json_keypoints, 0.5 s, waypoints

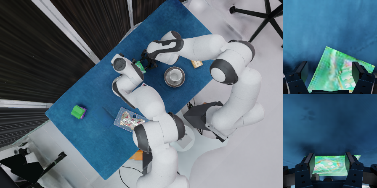R 558 -131 20, 12 61 -79, -98 19 0, 45. L 594 -47 22, 2 -18 -98, 15 -97 18, 62. Camera 312 105 1496, 8 -6 -99, -67 -74 0
{"right": {"points": [543.5, -203.8, 114.6, 589.9, -137.5, 20.3, 526.3, -124.9, 20.2]}, "left": {"points": [591.4, -25.4, 140.2, 600.6, -86.6, 29.5, 587.9, -6.7, 14.7]}}

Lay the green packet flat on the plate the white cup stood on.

{"right": {"points": [543.2, -203.4, 114.2, 589.6, -137.0, 19.9, 525.9, -124.3, 19.9]}, "left": {"points": [591.2, -25.0, 140.9, 597.6, -68.3, 26.9, 590.6, -24.4, 18.8]}}
